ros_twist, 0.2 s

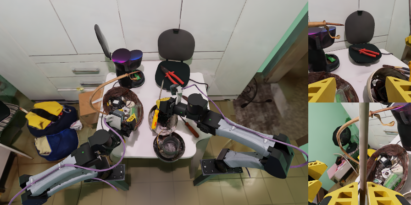R 236 7 305, 51 85 -14, 68 -50 -54, 6. L 188 152 294, 89 -46 -6, -45 -89 4, 51. Camera -178 38 957, 53 -1 -85, -5 -100 -2

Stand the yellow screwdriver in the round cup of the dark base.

right_twist: {linear: {x: -0.129, y: -0.015, z: 0.003}, angular: {x: -0.49, y: -0.50, z: 0.31}}
right_gripper: {position: 0.000}
left_twist: {linear: {x: 0.130, y: 0.121, z: 0.163}, angular: {x: -0.02, y: -0.06, z: 0.53}}
left_gripper: {position: 0.052}
